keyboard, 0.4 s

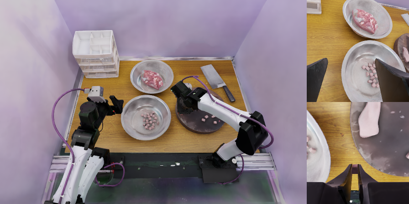R 158 838 419, -2 92 40, 100 1 3, 9. L -195 717 417, 24 25 94, 94 -30 -16, 86. Camera 965, 0 87 50, 100 0 0

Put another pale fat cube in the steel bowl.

R> a54 f3 w13 q5 x9
